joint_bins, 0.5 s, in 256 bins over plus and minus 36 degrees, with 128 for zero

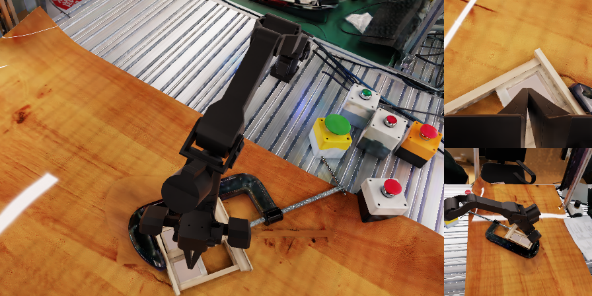R joints 4 144 120 -33 -12 -16, 608 79 35, 53 25 -81, 40 -92 -2, 0. Camera 824 176 691, -57 -22 -79, -50 86 12

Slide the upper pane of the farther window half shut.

128 130 125 133 128 128 0
